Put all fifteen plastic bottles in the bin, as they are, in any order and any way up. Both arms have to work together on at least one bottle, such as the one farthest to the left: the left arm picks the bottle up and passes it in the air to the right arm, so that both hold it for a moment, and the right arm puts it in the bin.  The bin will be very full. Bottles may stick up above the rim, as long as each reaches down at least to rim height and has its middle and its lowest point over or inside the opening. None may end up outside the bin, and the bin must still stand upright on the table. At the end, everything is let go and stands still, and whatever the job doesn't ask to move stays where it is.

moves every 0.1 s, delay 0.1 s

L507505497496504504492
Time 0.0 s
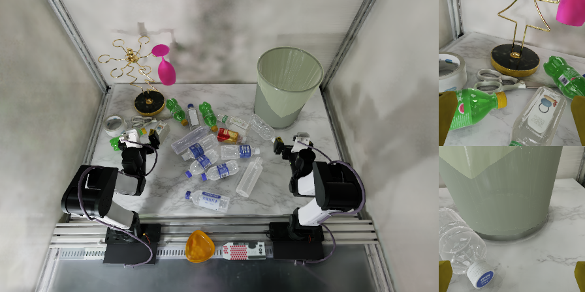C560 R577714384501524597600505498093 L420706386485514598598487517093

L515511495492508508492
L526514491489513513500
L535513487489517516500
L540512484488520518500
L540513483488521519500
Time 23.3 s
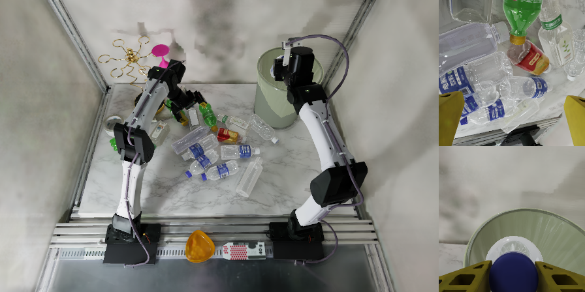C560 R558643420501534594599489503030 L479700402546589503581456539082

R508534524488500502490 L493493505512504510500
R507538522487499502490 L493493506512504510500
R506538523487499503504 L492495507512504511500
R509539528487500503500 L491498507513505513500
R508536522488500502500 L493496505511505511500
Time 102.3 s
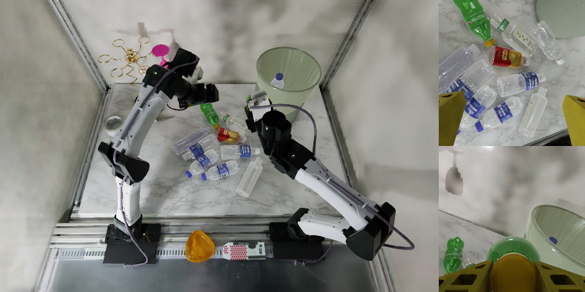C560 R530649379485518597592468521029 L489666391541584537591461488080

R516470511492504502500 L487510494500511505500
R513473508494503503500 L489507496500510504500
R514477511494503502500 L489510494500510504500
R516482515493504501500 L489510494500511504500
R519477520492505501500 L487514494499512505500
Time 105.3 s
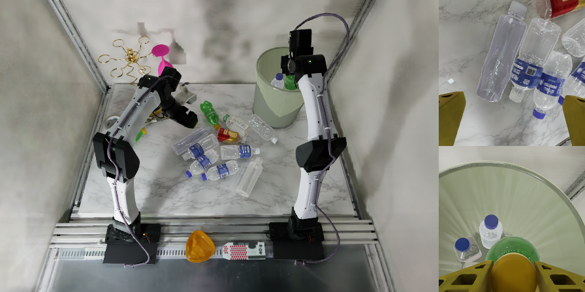C560 R572656429522564574597481488029 L468695389529595512580482442080

R514532516495504503500 L489520495497510504500
R514533516495503503500 L488524495496511505500
R516536519495504504500 L486527494496511506500
R514532519496503503500 L487525495496510505500
R513534518496503505500 L486528494495510506500
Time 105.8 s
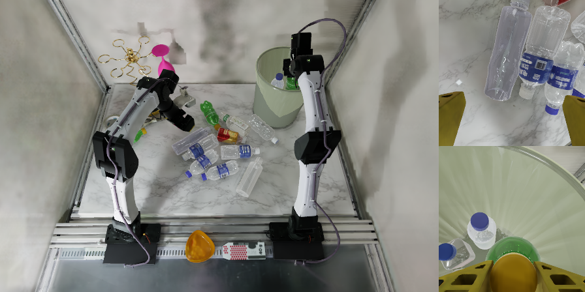C560 R579670437523571567597483484029 L465700388528596509573485434080

R511534517497502506500 L486529495495510506500
R513535518498502508500 L484533495495511507500
R511530517499502506500 L486532494494509507500
R510531520500501507500 L486531494494509507500
R507529521501500508500 L487530494494509506500
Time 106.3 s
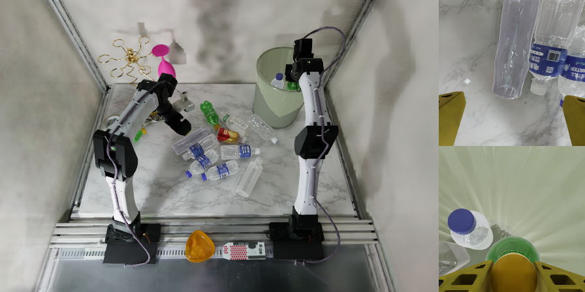C560 R583683441520576561598489481028 L462704388524597507567488427080

R506527521502500508500 L486529493494508506500
R507522520503500507500 L486528493493508506500
R506515519504500506500 L488526493493507505500
R504511516504500504500 L489525493493506505500
R502510514503500503500 L490523492493505505500
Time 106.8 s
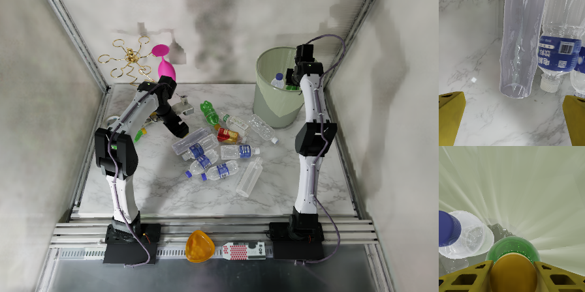C560 R585693445515579559598496481028 L459708388522597505563490423080

R502509511 L491522491493504504500
R502509510 L491522491493504504500
R503510509502500501500 L491522491493503504500
R504513508 L491522491493503504500
R504512507500500500500 L491522491493503504500
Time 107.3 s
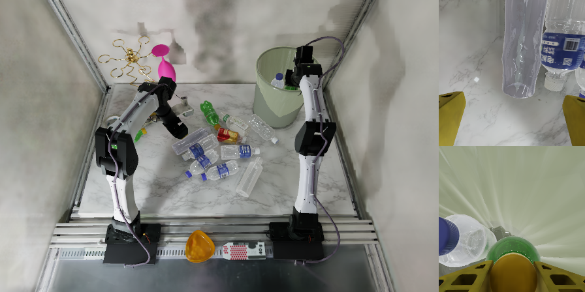C560 R585695446513579560598498482028 L459709389521598505561491421080

R504512507 L491521491493503504500
R504512507 L492519491493502504500
R504507506 L492519491493502504500
R504502505 L492519491492502503500
R504500505 L493518491492502503500
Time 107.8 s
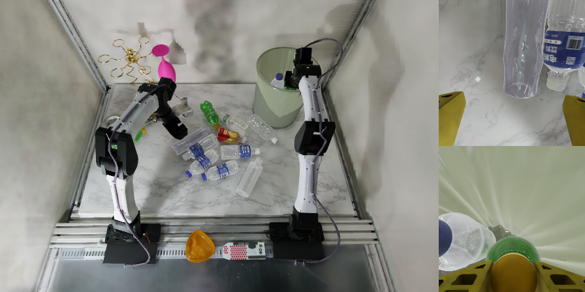C560 R585698447513580558598498482028 L458710389520598504560491421080

R504500505 L494516491493501503500
R503500505 L496509492495501502500
R502501505 L498503494497501501500
R501501504 L499499496
R500500503 L499499496
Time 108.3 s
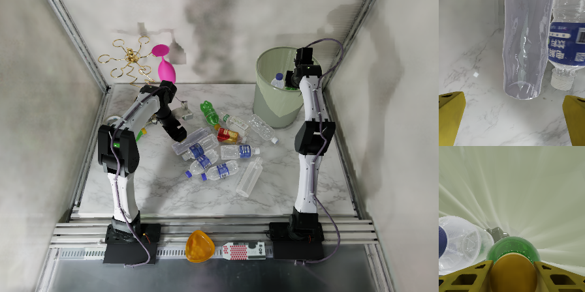C560 R586699448513580559598498481028 L457715388518598500559489420080

L499499496
L499499497
L499499498
hold
hold
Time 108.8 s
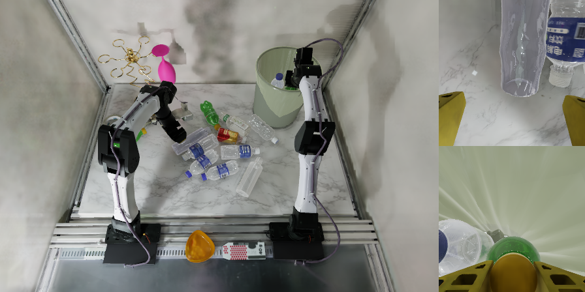C560 R586698448513579560598498481028 L456715387518598498559488420080

hold
L501499501
L501499502
L501499502
L501499502
L501499501
L501498501
L501498501
L501498501
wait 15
R500500499500500500514 L502505501
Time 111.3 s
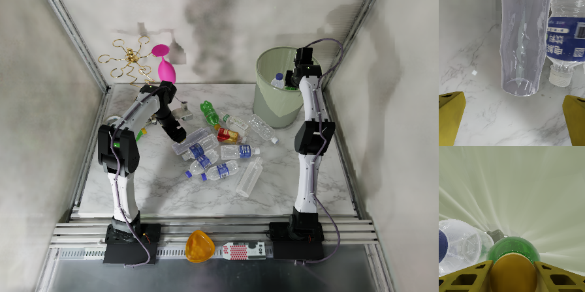C560 R586698448513579560598498482028 L456715387518598498559488420080

R500500499500501500514 L503511502501500500500
R500500499500500500510 L504521503
L505532503502501500500
L507540502
L509543504
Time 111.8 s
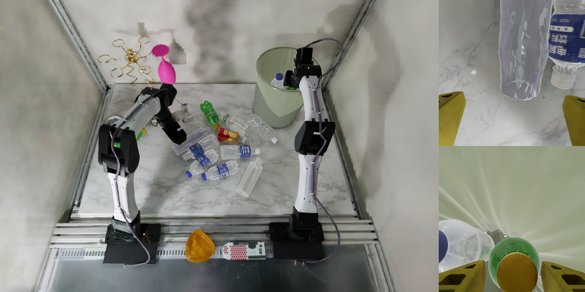C560 R586698448513579560598498482041 L456719386517598497559487420080

R499492493499501500500 L510543506502502500500
R498483486498501500500 L510543506
R492469483501500499500 L507536505
R485456480503500499500 L506528503
R482446480505499498500 L505521503
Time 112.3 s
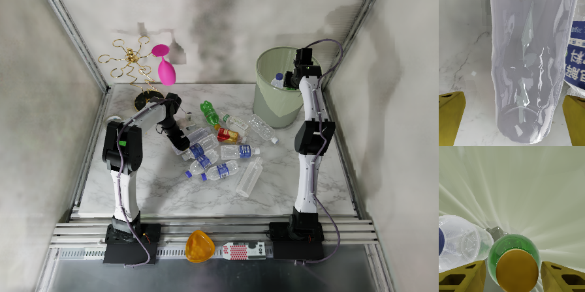C560 R586699447513580558598498482041 L458731386517598497557487419080

R477438480507498498500 L504517502
R474442478506497498500 L503515501
R475446476505497498500 L502513500
R479448471504497498500 L502513499
R483450467503497498500 L502513498
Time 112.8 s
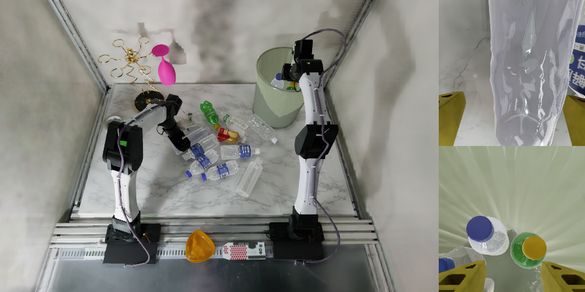C560 R578681443510574566599499486041 L459733387518598498557488419080

R485452464503497499500 L501511498
R487455460502497499500 L501507500
R487460457501496499500 L500502501
R486463456501495500500
R487468456501495500500
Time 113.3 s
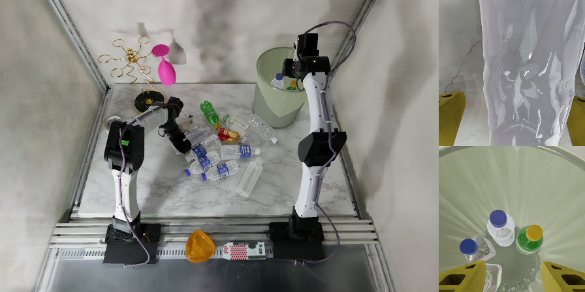C560 R574666433508571570599499489041 L460736386518598498557488419080

R488473460501495500500
R488477465501495500500
R488480471501495500500
R489484476501495501500
R490488482500496501500
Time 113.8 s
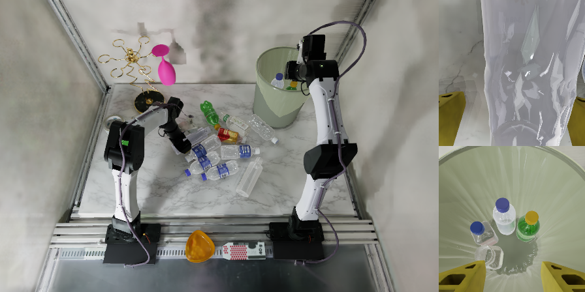C560 R573658422506570572600499492041 L459736386517598498557488419080

R491489483500496500500
R492489483501497500500
R492488480501497500500
R492485480501497500500
R492482482502496500500
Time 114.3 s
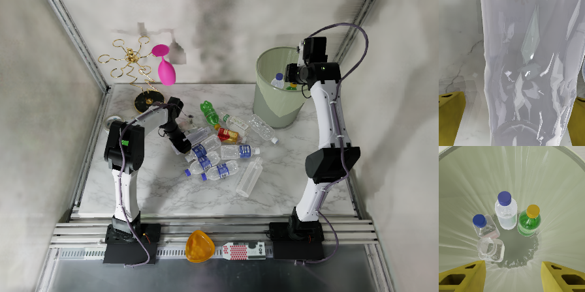C560 R572658418505570571600500494041 L459736386517598498557488419080

R491484483502496501500
R491487484501497501500
R492490486
R493491488
R493493489
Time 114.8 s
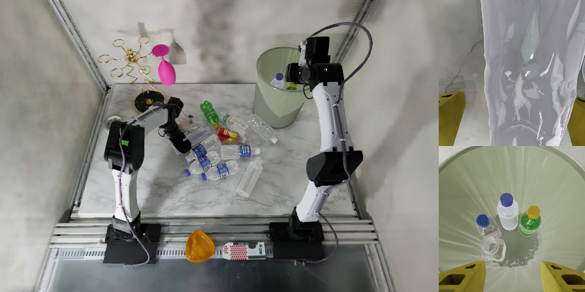C560 R572655416503569572600500495041 L459736386517598498557488419080

R493493489
R493493489
R494493489
R496496492
R499500495
R500503499
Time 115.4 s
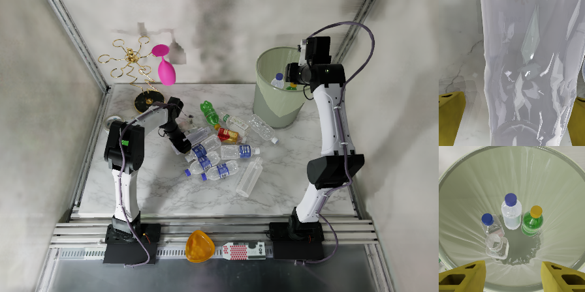C560 R570652414502568573600501497041 L459736386517598498557488419080

R500504500
R500503501
R500502502
R500502502
R500501502
R500501502
R500501502
R500501502
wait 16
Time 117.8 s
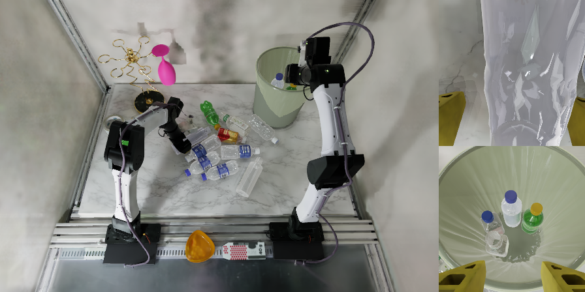C560 R570653413502569572600501497041 L459736386517598498557488419080

hold
hold
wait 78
R493498497501497503521 L500500500500500500461
R486497494501495506521 L500500501500500500461
R476495488501492510512 L500500500500500500480
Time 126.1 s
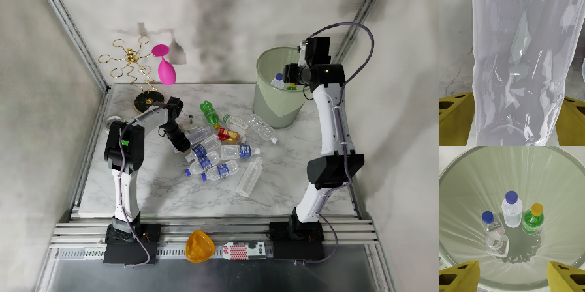C560 R569653413501569573600501497056 L459736386517598498557488419060

R470494481501490513500 L500500501500500500484
R467492474501489516500 L500500501500500500484
R467488471502489517500 L500500501500500500484
R467486470503489517500 L496489495497501500490
R466488471503489517500 L493479489495501501490
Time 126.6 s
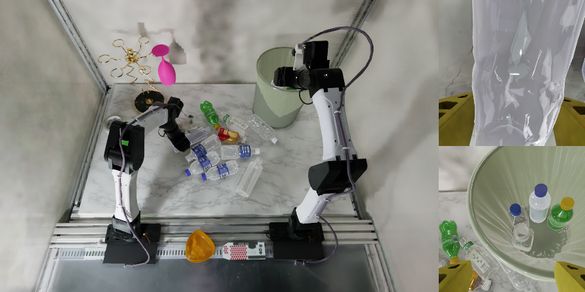C560 R560653408483568572598515509062 L459736386517598498557488419058

R468492474502490516500 L492464491496502500490
R471493477501491515500 L494452494498502498490
R474494479501492513500 L494446498501503497490
R475494479500492513500 L500446498504504493490
R475495477500491513500 L506449496507506490490
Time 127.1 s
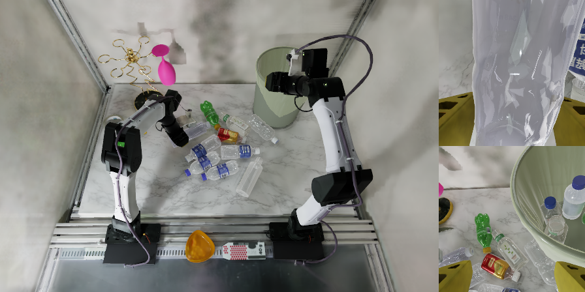C560 R549652401466563569594530519062 L459724387518598500556490418058

R477494478501492512500 L511456494507507489490
R475495475500491513500 L517456493509508486490
R472494474500490514500 L522457492511510484490
R478494478500492512500 L518469492508508487490
R477494477500492513500 L521471492510509486490
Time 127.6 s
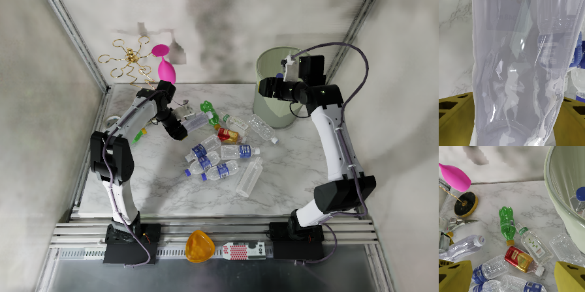C560 R541652395452559565587541528062 L462708386530595510550493414057

R475494476500491514500 L527471494512510484490
R470496471500489515500 L532468493515512482490
R467494470500488516500 L536461494518513480490
R469493471500488517500 L536460496519513479490
R472491474500489516500 L534463499518513480490
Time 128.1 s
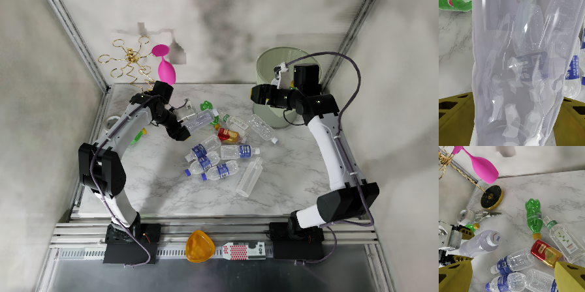C560 R531652388437552558577553536062 L470698382546587519541498409057

R478492477500491513500 L529469501516511483490
R481492479500492512500 L525474502514510485490
R484493480500492510500 L522476501513509487490
R486495482500493509500 L520477501512508488490
R488495483500494508500 L518478500511507490490
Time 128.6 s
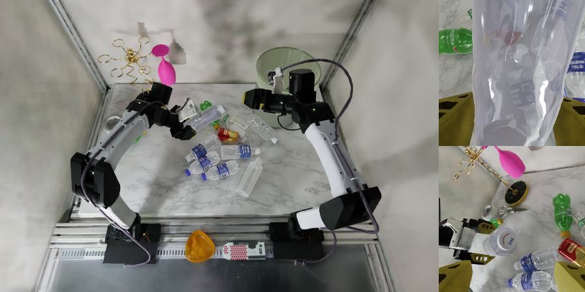C560 R524651383426543552566562542062 L478690380560576525533505406057

R490496484499495507500 L517480500510507491490
R493496485499496505500 L514484501508506492490
R494497486500496505500 L512485501507506492490
R494499485499496505500 L512485500507505492490
R493500484499495505500 L512484499508506492490
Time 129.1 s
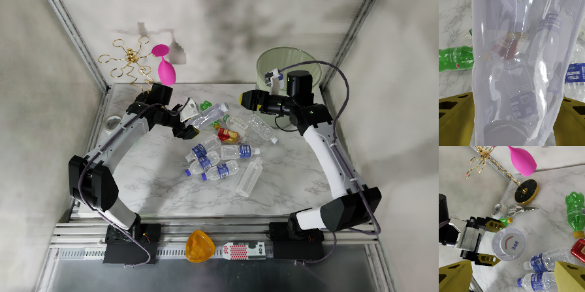C560 R521651381422540549561566544062 L481687380566571527530508405057

R494498485499496504500 L511484499508505493490
R496498486500496504500 L510485500507505494490
R498498488500497503500 L509487501506504495490
R499499488500498503500 L508489501505504495490
R500499489 L507490501505503495490
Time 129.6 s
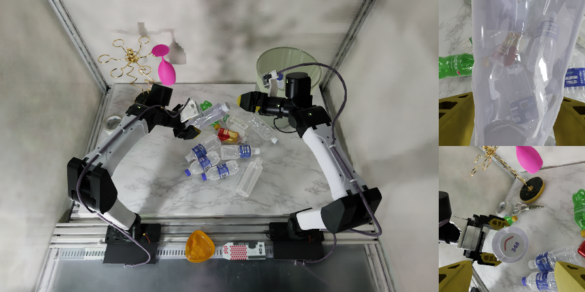C560 R519651380420538547558567545062 L482685379568568527528510405057

R500499489 L507490501505503495490
R500498491 L506490501505503496490
R499498495 L506490501504503496490
R499501498 L504493501503502497490
R500502500 L502496501
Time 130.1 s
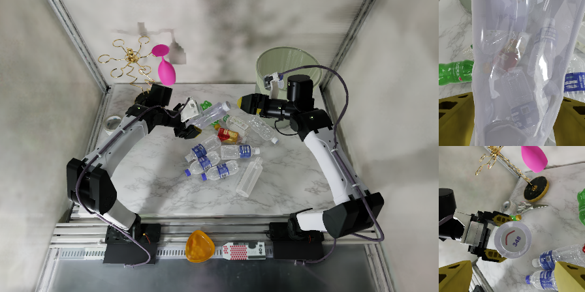C560 R519650377419536546556569546062 L484683379571564528527512404057

R500502500
hold
hold
L499502500
L499502500
L499502500
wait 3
R496501504
R493501508
R492500510
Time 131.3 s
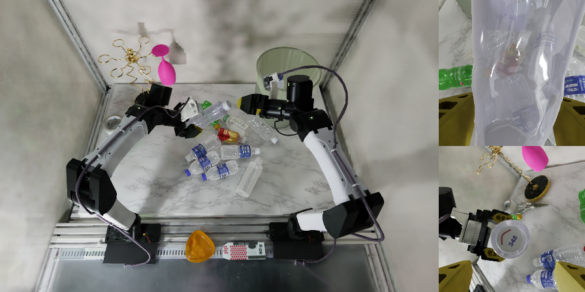C560 R518650376418536545556569546062 L484682380572563528526513404057

R492500514
R493499517
R494496518
R495492518502503499500
R495491517503503499500
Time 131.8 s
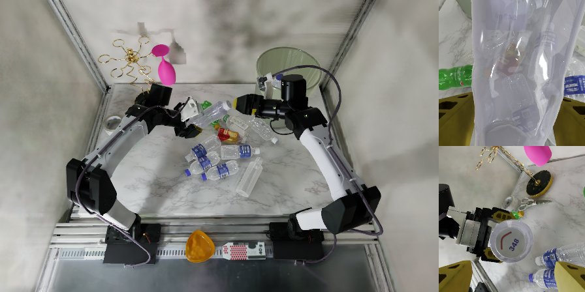C560 R515652378417537542555570546062 L484682380572563528526513404057

R497492515502503499500
R499495513502503499500
R500496512501503499500
R500496511
R500496511
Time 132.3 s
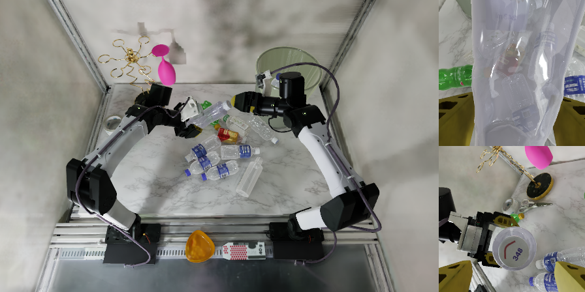C560 R514651379418537543555569546062 L484682380572563528526513404057

R501497511
R501498509
R501500505
R501500503
hold
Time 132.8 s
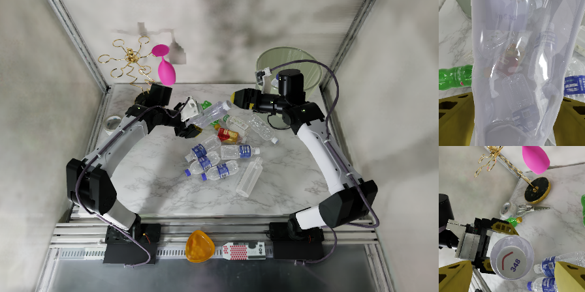C560 R514650382419537545557569546062 L484682380572563528526513404057

hold
hold
R500500500500500500461
R500500500500500500461
R500500500500500500478
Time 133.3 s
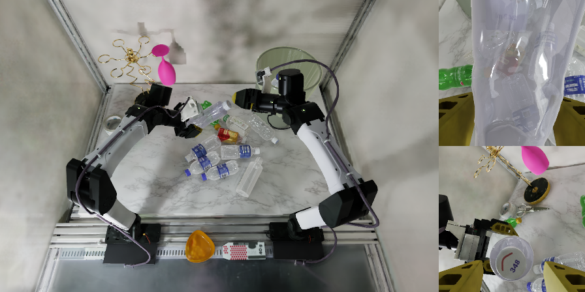C560 R514650382419537545557568546035 L484683380572563528526513404057

hold
hold
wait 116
R500501500500500500533
R500501500500500500533
R500500500500500500518
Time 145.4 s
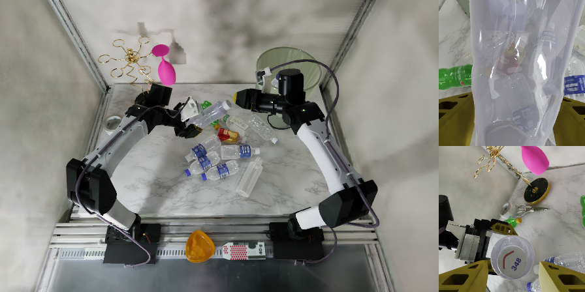C560 R514650382419537545557568546046 L484683380572563528526513404057

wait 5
R494506499
R488510499
R484514499
R485516499
R489515501
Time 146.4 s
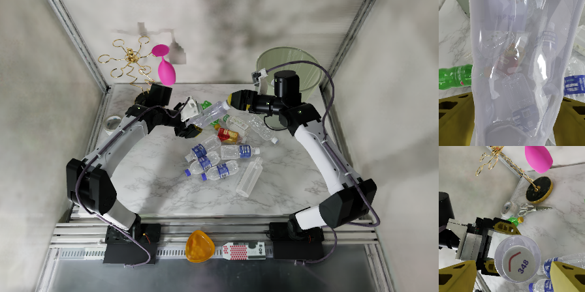C560 R510651381418537544556568546056 L484683380572563528526513404057

R492513502
R493512503
R493512502
R492512502
R492513501
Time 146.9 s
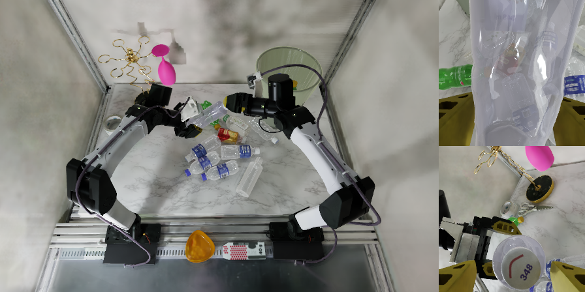C560 R507654381419537545556568546056 L484683380572563528526513404057

R494512502
R497511502
R499510502
R499510502
R499510501
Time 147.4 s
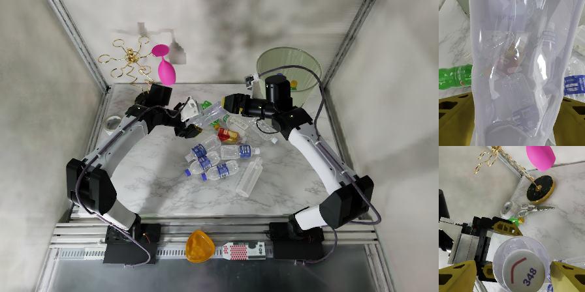C560 R506654381419536545557568547056 L484683380572563528526513404057

R499510501
R499508501
R499504501
hold
hold
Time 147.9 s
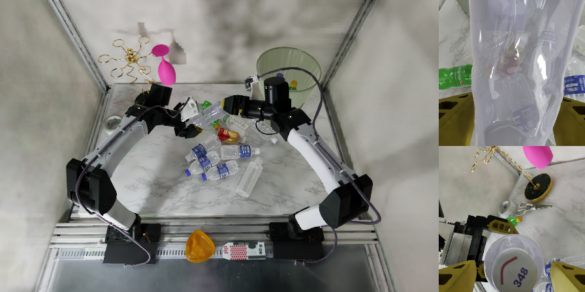C560 R506657381419537545557568546056 L484683380572563528526513404057

R500501499500499501467
R500501499500500501467
R500500499500500501482
R500499499499499500493
R500499499499499500493
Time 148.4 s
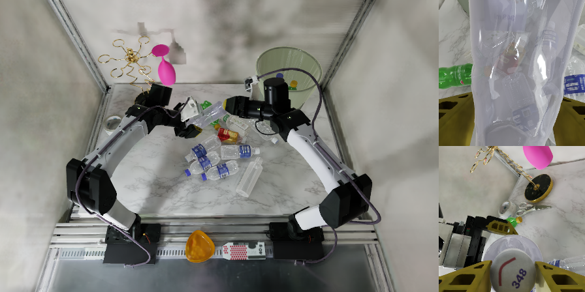C560 R506657382419537546557568546030 L484683380572564528526513404057

R500498499500499500493
R500498499
R500498499
R500499499
hold
R500498498
R500499499
hold
hold
R500499498
R499499498
R500499498
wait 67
L500500500500500500529
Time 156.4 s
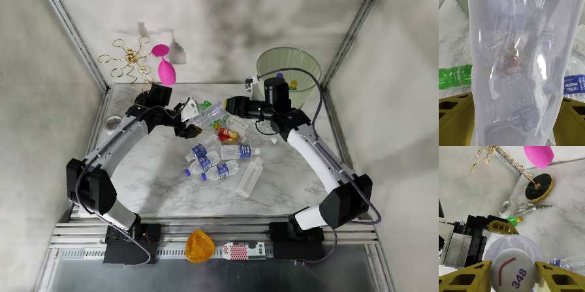C560 R506657381419537545557568546030 L484683379572564528526513404057

L500500500500500500529
L500500500500500501521
R500497504 L499501498
R500496505 L499502498
R500496505 L499502498
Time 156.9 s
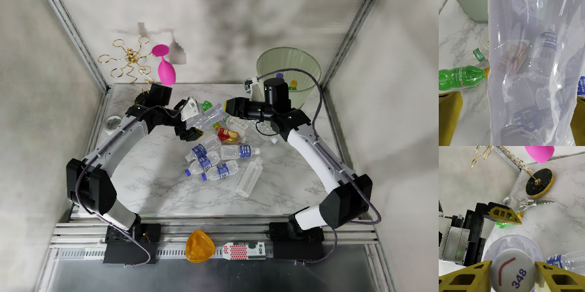C560 R506658380418538543556569545030 L484682380572563529527513405085

R500496505 L493499493498502502500
R500496504 L488497487496503502500
R509496508502507496490 L478490483495501503500
R518496512501513492490 L470481481495499503500
R528487516503519488504 L470476479495494504500
R536480517503523486500 L475476477495491506500
R539475517504525485490 L487486477493489507500
